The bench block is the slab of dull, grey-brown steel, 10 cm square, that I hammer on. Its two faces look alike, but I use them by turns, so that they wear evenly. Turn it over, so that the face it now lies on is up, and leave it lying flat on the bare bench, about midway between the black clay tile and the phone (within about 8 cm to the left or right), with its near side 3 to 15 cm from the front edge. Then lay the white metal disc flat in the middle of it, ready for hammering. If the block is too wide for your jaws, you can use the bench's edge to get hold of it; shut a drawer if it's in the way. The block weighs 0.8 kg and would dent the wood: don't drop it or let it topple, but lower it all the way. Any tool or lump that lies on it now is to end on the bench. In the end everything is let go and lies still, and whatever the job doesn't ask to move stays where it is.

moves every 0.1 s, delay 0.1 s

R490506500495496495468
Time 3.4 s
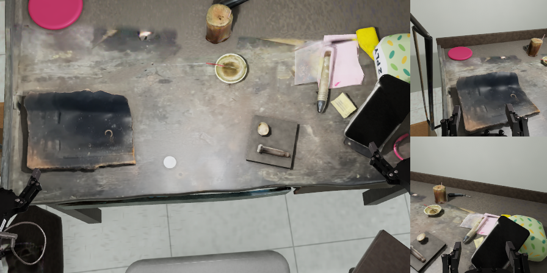C574 R583712312468527591594496535070e585692174 L416717298519528594598495481071e434690159

R480513501491491489468
R474512502490488487479
R474512502490489487500
R474512502491489487500
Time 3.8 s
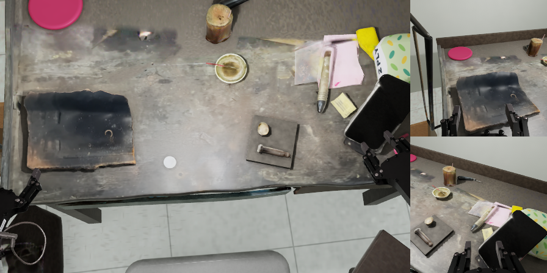C574 R576718312463544582588489546039e592690178 L416717298519528594598495481071e434690159

R473512502491488488500
R474512502490488488500
R474511502490488487500
R474510503490488487500
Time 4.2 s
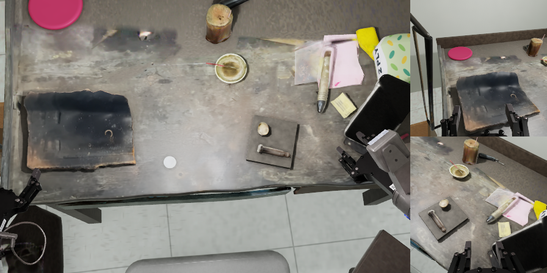C574 R567725312461563567577483561039e604689189 L416717298519528594598495481071e434690159

R474510503491488487500
R475511504491489487500
R475512503490489487500
R475511505490488487500
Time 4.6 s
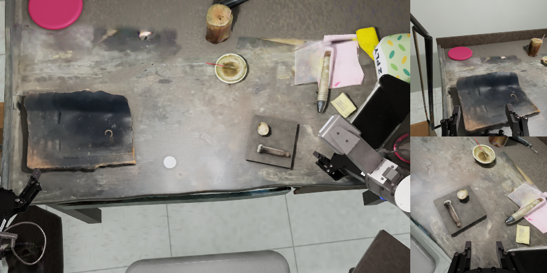C574 R556731312464580549564482575039e613688207 L416717298519528594598495481071e434690159

R476511506491489487500
R477510507492489487500
R476510506491489487500
R479510507491489487500
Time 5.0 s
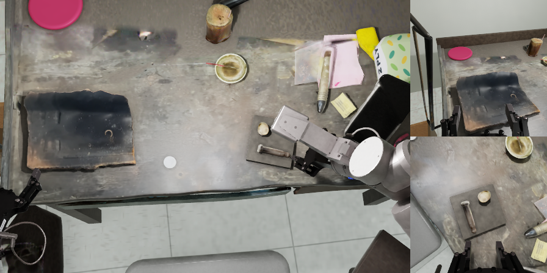C574 R547737312474592530548486587039e615685231 L416717298519528594598495481071e434690159

R480509507492489488500
R488504507495494493500
R491504506496494493500
R492508503494493492500
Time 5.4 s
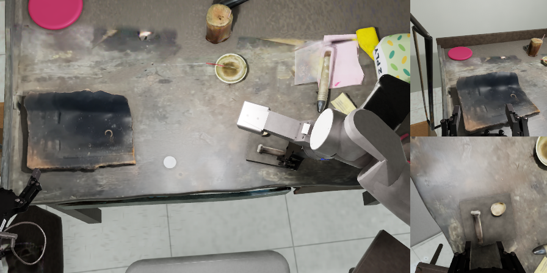C574 R541741313484597516535491593039e610680250 L416717298519528594598495481070e434690159

R491507502494494492500
R495502504497497495500e493484522
R496502504498497496500e495484519
R498503504498496495500
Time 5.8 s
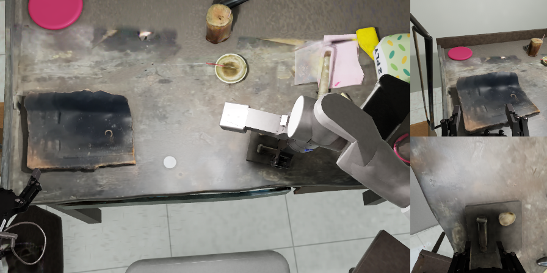C574 R538744313491599507528495596039e606676260 L416717298519528594598495481070e434690159

R496504502497496495500
R495504502496496495500
R495505502496496495500e488484520
R496503503498497497500e491483517
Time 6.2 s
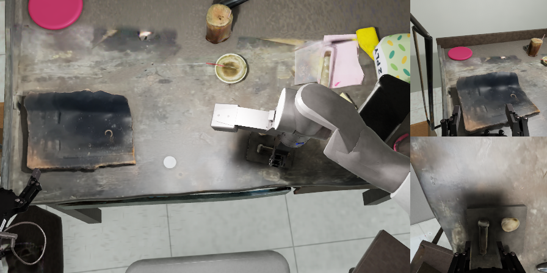C574 R536747313498600501522500597039e602672266 L416717298519528594598495481070e434690159

R499500504
R500499503
hold
hold
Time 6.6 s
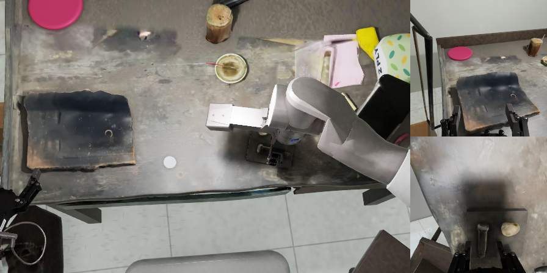C574 R536747314500600500521500598039e601668270 L416717298519528594598495481070e434690159

hold
R500503500
R500506500
R500505499
R499505499e499495504
R499506499e498495504
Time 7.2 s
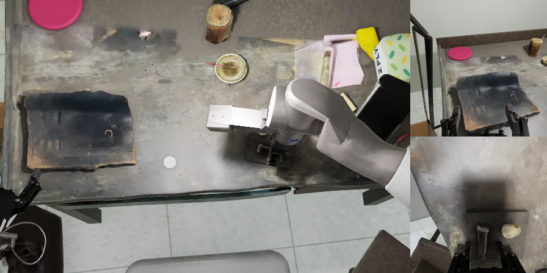C574 R535749314500600500520500598039e600669269 L416717298519528594598495481070e434690159

R502503501
R501502500
R500503500
R500504500
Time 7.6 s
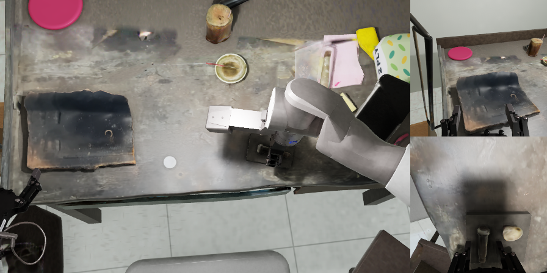C574 R536750314500600500520500598039e600667270 L416717298519528594598495481070e434690159

R499505499
R499505499
R500504499e498497503
R500500500
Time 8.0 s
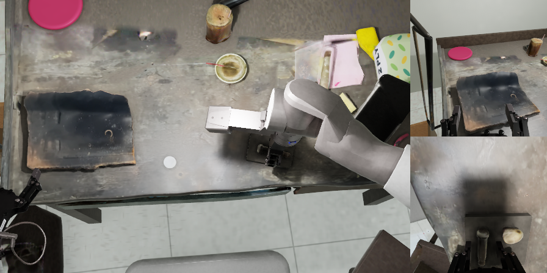C574 R535751314499600501521500598038e600668270 L416717298519528594598495481070e434690159

R500500500500500500500
hold
hold
R500501499500500500462
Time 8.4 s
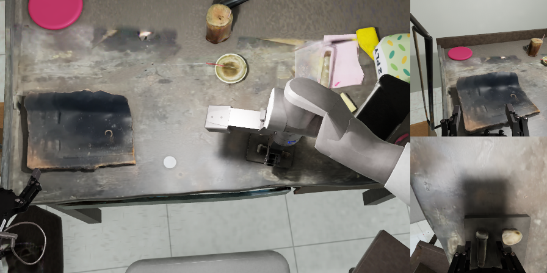C574 R535751315499600501521499598038e600667271 L416717298519528594598495481070e434690159

R500500499500500500462
R500500499500500500476
R500500500500500500486
R500500500500500500486
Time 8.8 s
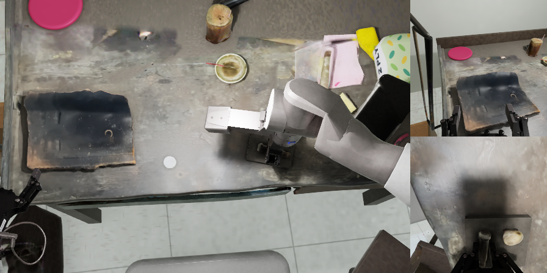C574 R535751314499600501521500598016e600667271 L416717298519528594598495481070e434690159

R500500500500500500486
R500487500
R500475500
R500480503
R501493503
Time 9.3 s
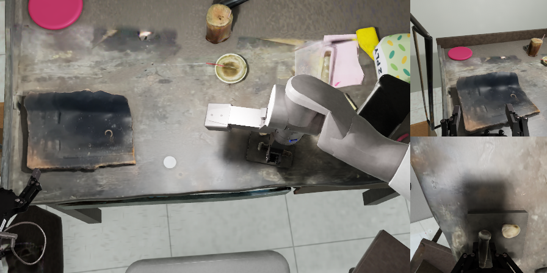C574 R535746314499600500521500598016e601665271 L416717298519528594598495481070e434690159

hold
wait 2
R515500502500503500490
R530500505500507500490
R538500508500509499490
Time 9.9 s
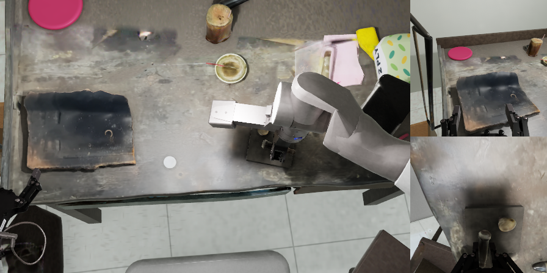C574 R538745315499600501523500597016e603663270 L416717298519528594598495481070e434690159

R525500504500506500490
R524502504500506500490
R530504505499508500490
R533505506499509500490
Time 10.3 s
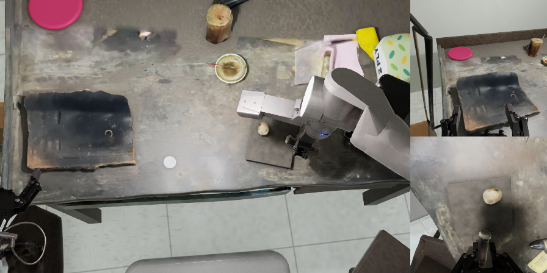C574 R550745317499600500533500594016e609663266 L416717298519528594598495481070e434690159

R526513505500509499490
R519521503500510499490
R511521499499507500490
R504516499499503500490
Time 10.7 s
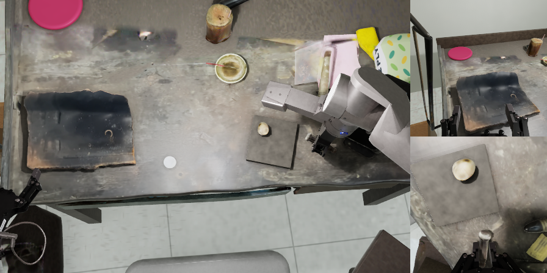C574 R560751319500600500545499590016e612665262 L416717298519528594598495481070e434690159

R499508499500501500522
R498502500500500500522
R499500500500500501517e500497502
hold
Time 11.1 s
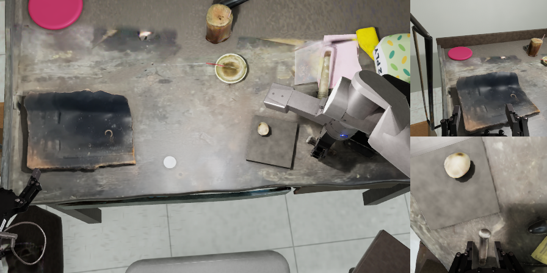C574 R560753318500600500546500589035e612666261 L416717298519528594598495481070e434690159

hold
hold
hold
R499488500500508500500
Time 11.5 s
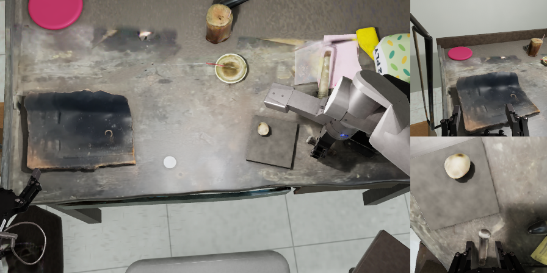C574 R561753319500600500546500589036e612665262 L416717298519528594598495481070e434690159

R498477500501516501500
R496472505503520500516e503447519
R493472507503523499516e498453519
R484477507502526499510e491471517
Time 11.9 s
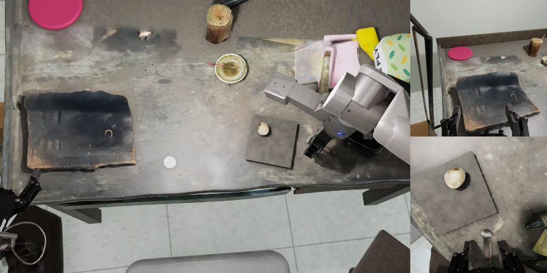C574 R557749318497600501559501581046e613656266 L416717298519528594598495481070e434690159

R476481508502527499500e485485517
R468485507502528499500e480491519
R465488506501529499500e477492520
R465490506501528499500e474492520
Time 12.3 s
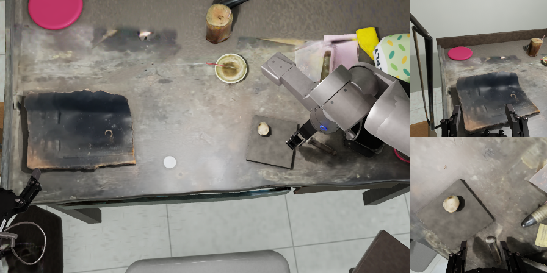C574 R549744322496600505578500562052e609650270 L416717298519528594598495481070e434690159

R468492506501525499500e475494518
R480495504501514499500
R487499503501510500500
R488502503501512500500
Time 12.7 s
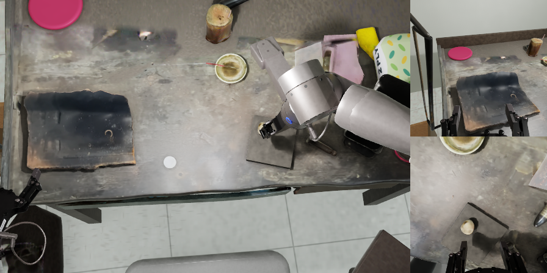C574 R538741324498600508593499537052e602649276 L416717298519528594598495481070e434690159

R487503502501511500500
R492503501500507500500
R495503501500506500500
R495503502500506500500e496510500
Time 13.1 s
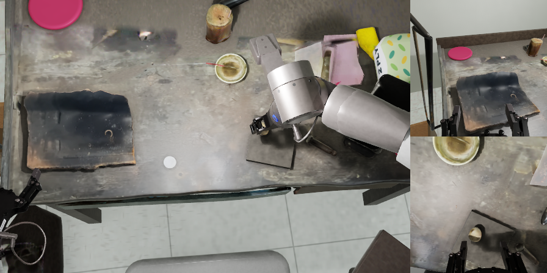C574 R534742325498600509597499525052e598650278 L416717298519528594598495481070e434690159

R493504500500506501500e496512499
R493505499500507501500
R494505500500507500500
R494504501500506500500
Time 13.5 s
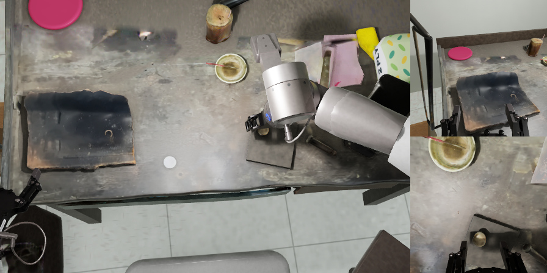C574 R532743326499599510599500516052e597653278 L416717298519528594598495481070e434690159

R497502500500503500500
hold
hold
hold
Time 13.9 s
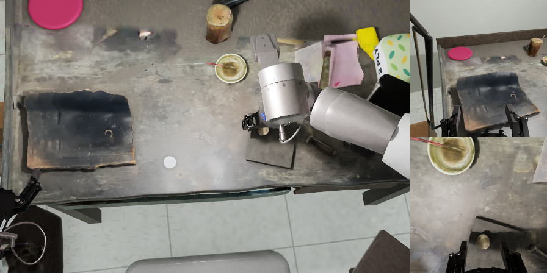C574 R531744326499599511599500512052e596654279 L416717298519528594598495481070e434690159

R501508499
R501516498
R501514498
R501510498
R500508500e499512497
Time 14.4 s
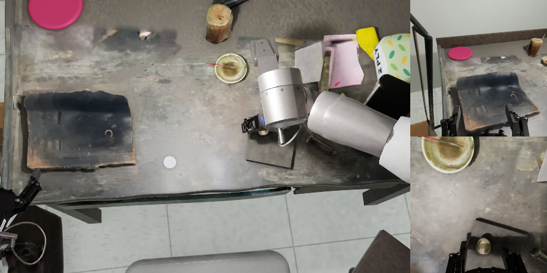C574 R531748326499599510599500512052e595656278 L416717298519528594598495481070e434690159

R501506499499501500460e499511497
R500503498499501500460
R500500500500500500461
R500500500500500500479
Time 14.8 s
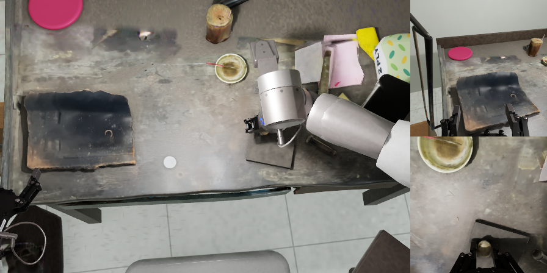C574 R531750325499599510599500511023e595659278 L416717298519528594598495481070e434690159

R500500500500500500479
R500500500500500500479
R500487500
R500475500
R500479503
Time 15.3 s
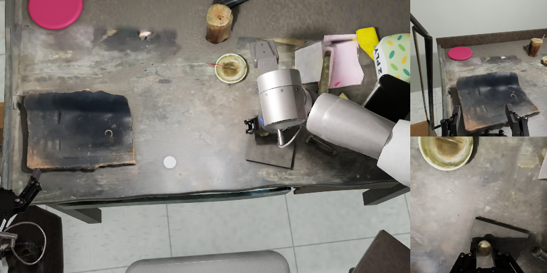C574 R531747325499600509599500511023e595658278 L416717298519528594598495481070e434690159

R500492503
hold
hold
R504499515
R506500530
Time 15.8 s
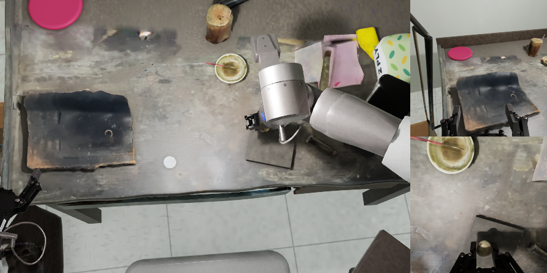C574 R531744326499600510599500512023e595656278 L416717298519528594598495481070e434690159

R506499533
R505498533
R506499536e482507505
R505499532e483508504
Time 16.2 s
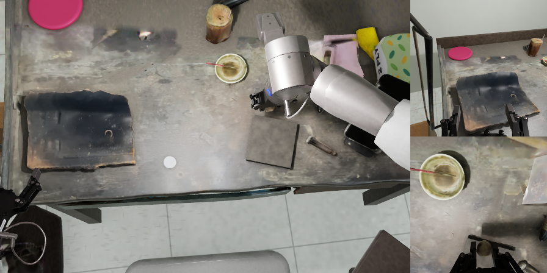C574 R534744339499600510599500512023e591656280 L416717298519528594598495481070e434690159

R502508524
R503515523
R504518517
R502519508
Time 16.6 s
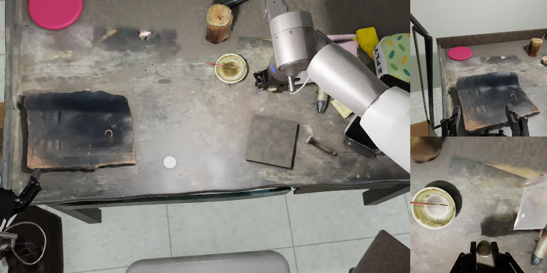C574 R536747349498599510599500512023e584658282 L416717298519528594598495481070e434690159

R501516502
R501511500
R501506500500500499527
R500503499500499499527
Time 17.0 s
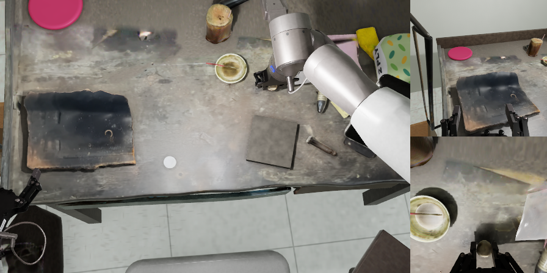C574 R536752351499599510599500511024e580660282 L416717298519528594598495481070e434690159

R500501500500499500522
R500501499500500500505
hold
hold
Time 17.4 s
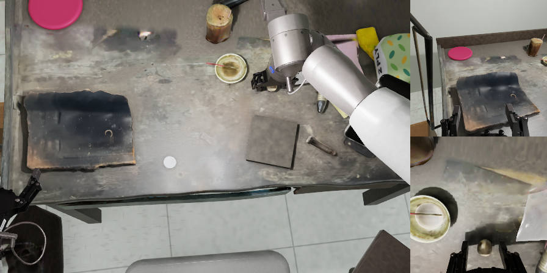C574 R536752351499599510599500512048e580660282 L416717298519528594598495481070e434690159

hold
R502488497502506500500
R502475494504512500500
R503479487504512500495e526508489
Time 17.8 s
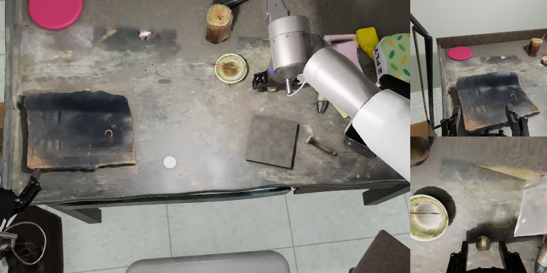C574 R537750349501599512600499505048e583661281 L416717298519528594598495481070e434690159

R503490483504509501495e524513487
R502501479503508502500
R502501487501504500500
R501501491501503500500
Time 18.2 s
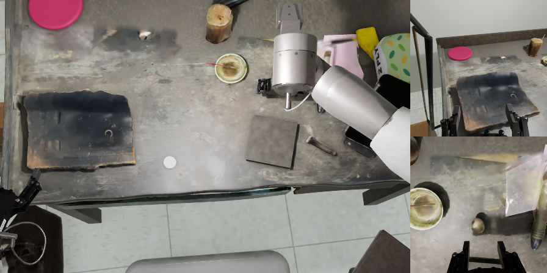C574 R538746344502598517600499492044e591663277 L416717298519528594598495481070e434690159

R501502492502504500500
R503503491501504500500
R502503492501504500500
R502502493501503500500
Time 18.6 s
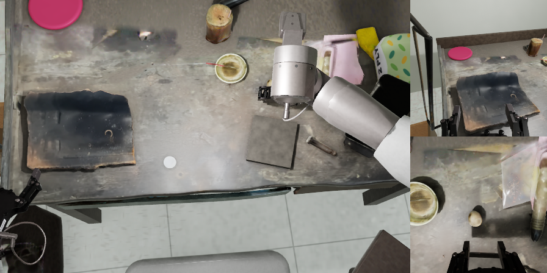C574 R538747340503598519599499486044e594665276 L416717298519528594598495481070e434690159

R502502493501503500500
R502502494501503500500
R501501495
R501500498
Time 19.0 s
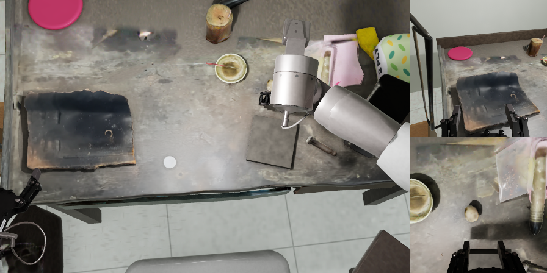C574 R539748338504598520598500482044e595666274 L416717298519528594598495481070e434690159

hold
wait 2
R500509501501501500500
R499518501
R497515490
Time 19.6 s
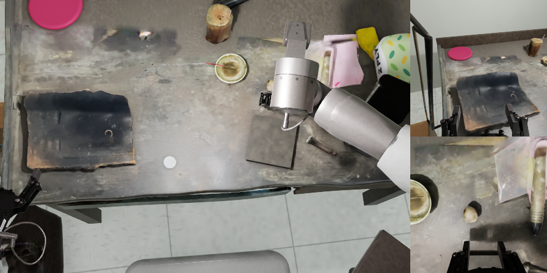C574 R539750338504598521598500482044e596666274 L416717298519528594598495481070e434690159

R496506481500499500500
R493501472500495500500
R493501466500492500500
R493503472499493500500
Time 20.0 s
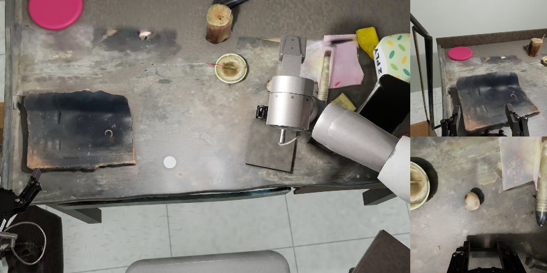C574 R537751331503597522599500485044e598668272 L416717298519528594598495481070e434690159

R494504471498491500500
R493504465498486500500
R493506465498486500500
R494506472498489499500
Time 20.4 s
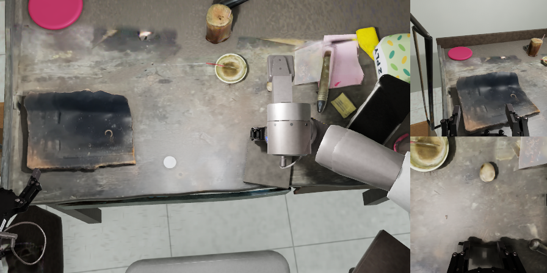C574 R534751321500597523600500500044e602668269 L416717298519528594598495481070e434690159

R497506482498494499500
R499506488498497500500
R500493491500501503500
R500481490501504506500
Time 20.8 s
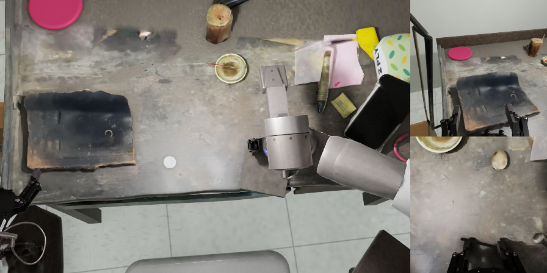C574 R533750317498597523600501506043e604667267 L416717298519528594598495481070e434690159

R500480491505507510493
R501487489508509513493e528492479
R503495482508509514500e529494474
R504496481508509513500
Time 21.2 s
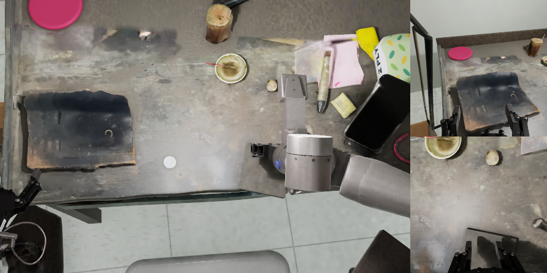C574 R532744313486593533599517496037e613665261 L416717298519528594598495481070e434690159

R503497480507510514500
R502497480507510514500
R504499480507510513500 L514506503493502503469
R503500479507509513500 L527513505487504505469
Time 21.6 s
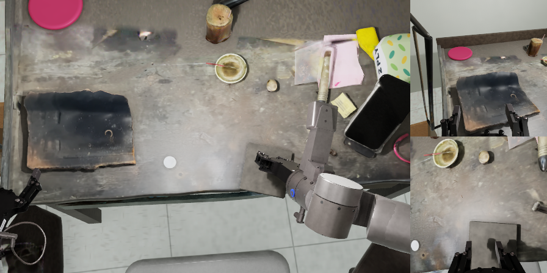C574 R533741308473583549592538486037e622664250 L417718298519530593598496482065e434690159

R503502484503505508500 L524505506492504503480
R503504484503505508500 L524504507492504504500
R502501486507509512500 L528510508487504506500
R503506484503506507500 L524502508492504504500
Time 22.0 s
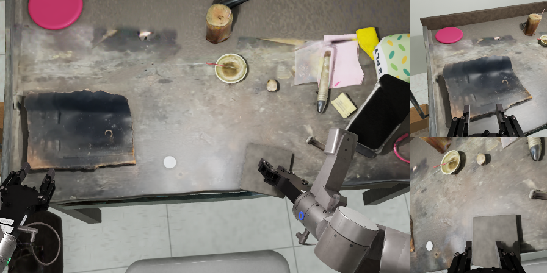C574 R533740303467573560582553481037e626663242 L426724299520548585598499478040e430691162

R502507483502505507500 L525502509493504504500
R501502486507508512500 L529510508488504505500
R503506484503505508500 L524503509493504503500
R503508483502505507500 L524502510493504504500
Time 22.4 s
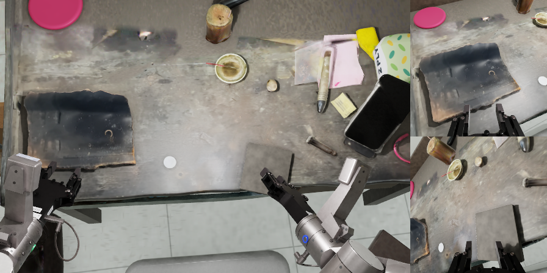C574 R533740298464563569572566479037e627665237 L436728300521561576596501473040e425694169

R503503487507509511500 L528510508487504506500
R502507485503506508500 L524501510492504503500
R501508484502505508500e498513485 L524501511493504503500
R502502486507508512500e496518481 L527510508488504506500
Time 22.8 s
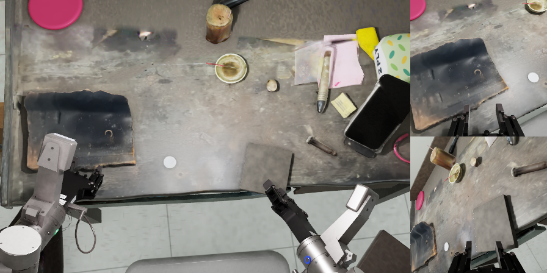C574 R534741294463552577561576478037e626668233 L445732302520573565595502469040e420699181

R502507486504506508500 L523504509492504504500
R502509484502506507500 L520506508489504506500e429471568
R501502487506509512500 L523511507484504509500e440470588
R501506487503506508500e494517476 L518512504485504509500e454472578
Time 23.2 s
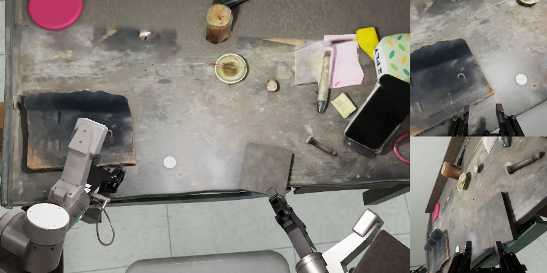C574 R535740290465539585547586480037e625673227 L456734304521579557593500464040e409697197

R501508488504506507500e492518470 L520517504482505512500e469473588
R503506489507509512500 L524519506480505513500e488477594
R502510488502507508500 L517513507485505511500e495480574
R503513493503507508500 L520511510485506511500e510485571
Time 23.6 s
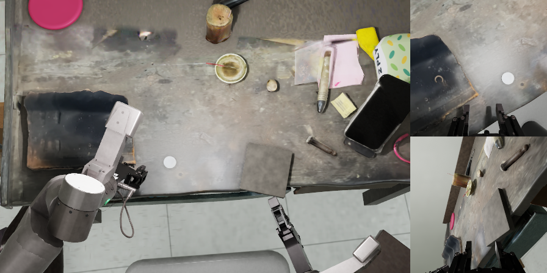C574 R535742285468527591533593484037e620681216 L465740304517590539592500460040e402691220

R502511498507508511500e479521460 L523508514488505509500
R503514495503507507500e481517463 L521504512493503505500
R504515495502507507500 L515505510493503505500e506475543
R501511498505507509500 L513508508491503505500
